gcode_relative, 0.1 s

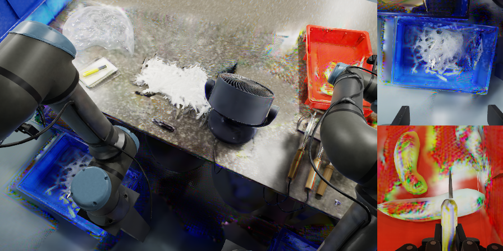R 814 -416 80, 33 11 -94, 29 -96 -1, 18. L 84 690 14, 0 0 -100, 9 -100 0, 88. Camera -69 -102 1022, 42 21 -88, 45 -89 0

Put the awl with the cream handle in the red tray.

T1 G91 G1 X-0.4 Y0.4 Z-5.7 A0.0 B0.0 C0.0 S0.2
T2 G91 G1 X0.0 Y0.0 Z0.0 A0.0 B0.0 C0.0 S87.3
